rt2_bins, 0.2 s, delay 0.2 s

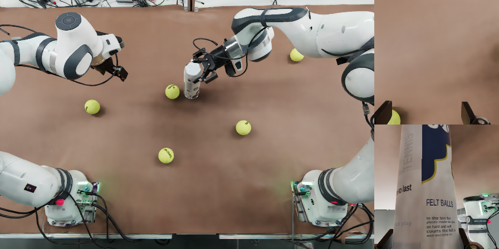R 451 12 183, -31 85 -42, -94 -34 1, 75. L 430 332 199, 10 -4 -99, -33 -94 0, 85. Camera -72 20 1047, 32 1 -95, 0 -100 -1

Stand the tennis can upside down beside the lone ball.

0 128 128 128 128 128 128 150 128 128 128 128 128 128 0
